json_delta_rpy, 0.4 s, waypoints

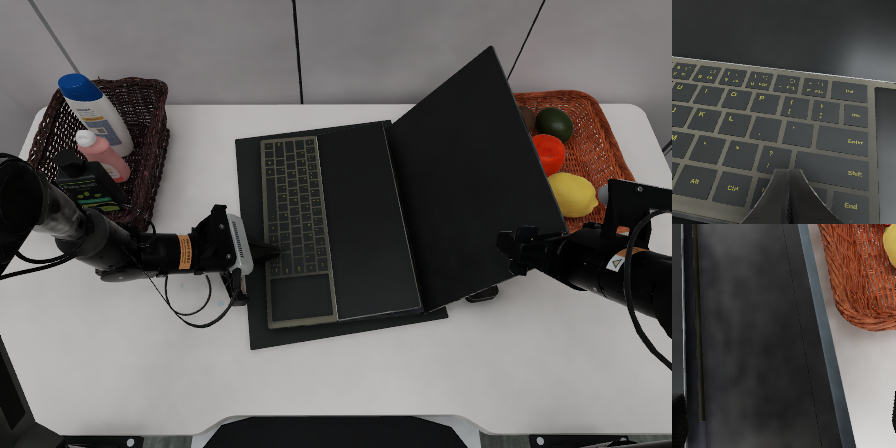R 256 -261 169, 62 16 -77, -2 -98 -22, 100. L 316 102 28, 26 -80 -54, -95 -31 -1, 0. Camera -3 2 688, 49 0 -87, 0 -100 0

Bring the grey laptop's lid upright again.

{"right": {"position": {"x": -1.4, "y": 46.6, "z": 14.9}, "rotation": {"roll": 0.5, "pitch": -2.9, "yaw": 1.7}}, "left": {"position": {"x": -3.1, "y": 2.6, "z": -6.7}, "rotation": {"roll": 1.4, "pitch": 0.7, "yaw": -0.2}}}
